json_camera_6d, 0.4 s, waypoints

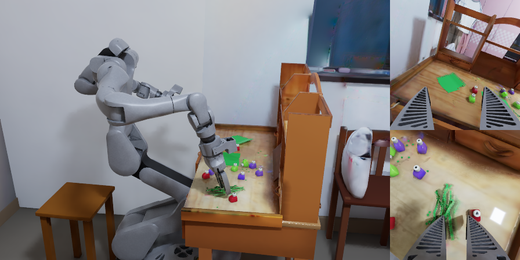R 120 234 1575, 29 84 46, 37 35 -86, 47. L 37 -88 2128, 92 38 3, 2 3 -100, 119. Camera 795, 0 -94 -34
{"right": {"position": [0.120, 0.234, 1.575], "rotation": [0.886, -0.415, 0.206, 0.365, 0.352, -0.862], "gripper": 0.047}, "left": {"position": [0.037, -0.088, 2.128], "rotation": [0.382, -0.924, -0.022, 0.018, 0.032, -0.999], "gripper": 0.119}}

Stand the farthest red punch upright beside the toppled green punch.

{"right": {"position": [0.150, 0.221, 1.527], "rotation": [0.898, -0.363, 0.249, 0.369, 0.313, -0.875], "gripper": 0.048}, "left": {"position": [0.037, -0.088, 2.128], "rotation": [0.382, -0.924, -0.022, 0.018, 0.032, -0.999], "gripper": 0.119}}
